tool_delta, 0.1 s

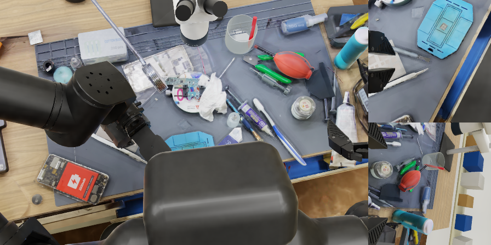R 340 897 288, -32 58 75, 91 -3 41, 108. L -111 1000 259, 2 99 10, -78 8 -62, 22. Camera 1050, 0 96 28, 100 0 0

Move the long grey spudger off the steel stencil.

L509493504497503511499
